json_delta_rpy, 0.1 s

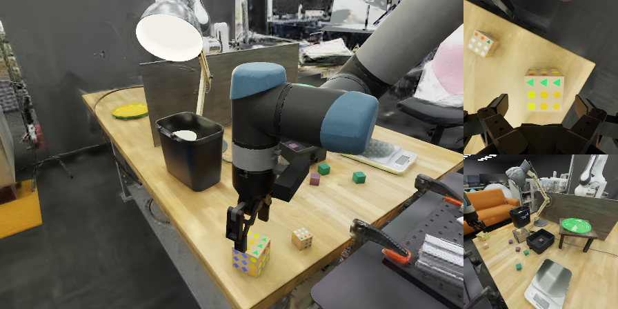R 428 286 80, 0 1 -100, -36 93 1, 85. Camera 136 555 466, 69 -53 -48, -62 -79 -2

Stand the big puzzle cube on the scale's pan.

{"arm": {"position": {"x": 0.3, "y": -0.3, "z": 0.6}}}
